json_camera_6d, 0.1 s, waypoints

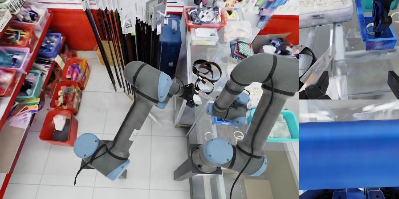R 543 137 1310, 0 47 88, 99 11 -5, 22. L 346 4 1281, 81 33 48, -13 90 -41, 87. Camera 1241, 0 -47 -88
{"right": {"position": [0.543, 0.137, 1.310], "rotation": [0.119, -0.877, 0.465, 0.993, 0.106, -0.054], "gripper": 0.022}, "left": {"position": [0.346, 0.004, 1.281], "rotation": [0.572, -0.272, -0.774, -0.127, 0.903, -0.411], "gripper": 0.087}}

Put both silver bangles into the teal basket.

{"right": {"position": [0.543, 0.138, 1.312], "rotation": [0.119, -0.881, 0.458, 0.993, 0.106, -0.055], "gripper": 0.023}, "left": {"position": [0.347, 0.004, 1.281], "rotation": [0.575, -0.276, -0.770, -0.124, 0.901, -0.416], "gripper": 0.087}}
